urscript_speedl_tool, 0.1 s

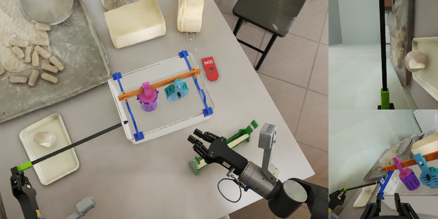R 80 797 204, -81 6 58, 50 58 64, 25. L -381 855 125, -44 0 90, 2 100 1, 15. Camera 968, 0 94 33, 100 0 0

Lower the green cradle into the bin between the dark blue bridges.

speedl(in_tool([0.005, 0.059, -0.129, -0.13, 0.27, -0.29]), a=5) # right
rq_move(160) # right
speedl(in_tool([0.000, 0.000, 0.000, 0.00, 0.00, 0.00]), a=5) # left
rq_move(255) # left
